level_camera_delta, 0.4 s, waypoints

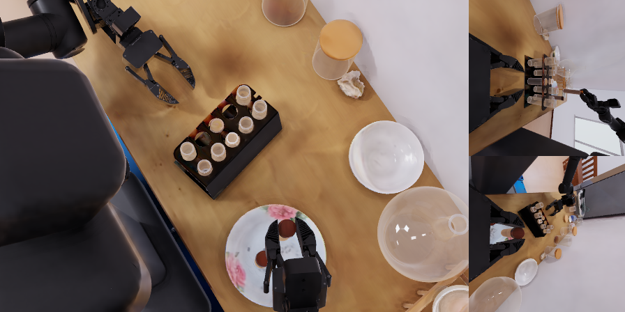R 88 974 99, -8 56 82, 99 -2 10, 28. L -107 1153 398, 69 27 -67, -70 0 -72, 42. Camera 1203, 0 97 22, 100 0 0

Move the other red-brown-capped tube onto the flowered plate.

R502565485499500501472 L500500500500500500499
